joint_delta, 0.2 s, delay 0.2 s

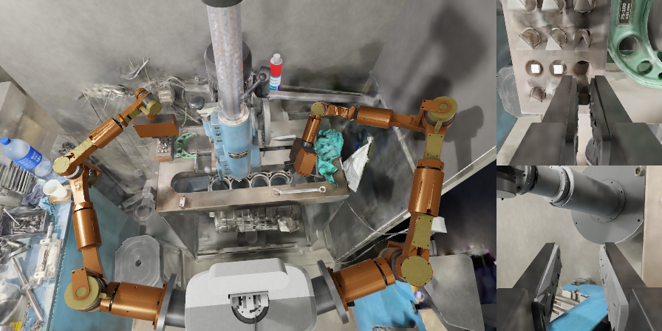R joints 19 54 -18 -85 152 80 -36, 355 -193 152, -56 30 -77, 81 0 -59, 18. L joints -3 59 -18 -68 -93 100 -52, 620 316 104, 0 0 -100, 0 -100 0, 5. Camera -84 -1 1084, 49 -3 -87, -8 -100 -1

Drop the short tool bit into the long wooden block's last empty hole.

R501496499499500500501500 L509499500492505491496495
